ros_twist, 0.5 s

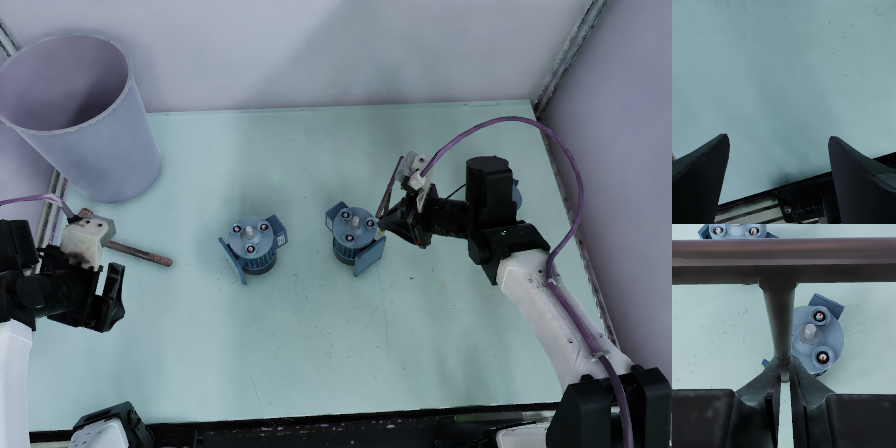R 353 -99 213, 32 88 -36, 94 -34 -1, 7. L 199 355 175, 48 -12 -87, -25 -97 0, 70. Camera -41 -21 926, 47 0 -88, 4 -100 2

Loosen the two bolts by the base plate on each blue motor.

right_twist: {linear: {x: 0.063, y: 0.000, z: 0.015}, angular: {x: 0.00, y: -0.01, z: -0.57}}
right_gripper: {position: 0.000}
left_twist: {linear: {x: 0.000, y: 0.000, z: 0.000}, angular: {x: 0.00, y: 0.00, z: 0.00}}
left_gripper: {position: 0.070}
